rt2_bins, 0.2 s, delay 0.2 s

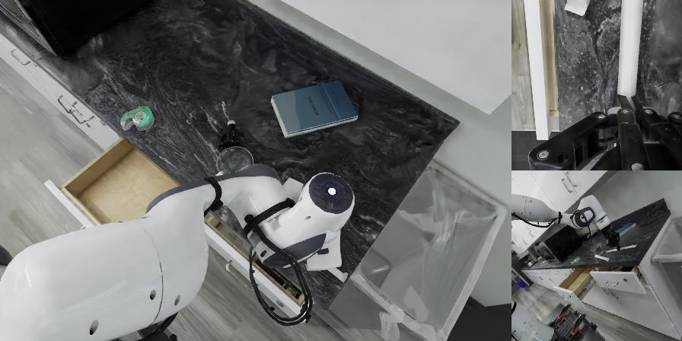R 624 -164 47, 2 0 -100, 100 8 2, 6. Camera 397 -214 843, 33 31 -89, 69 -73 0

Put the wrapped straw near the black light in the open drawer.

0 128 128 128 128 128 128 235
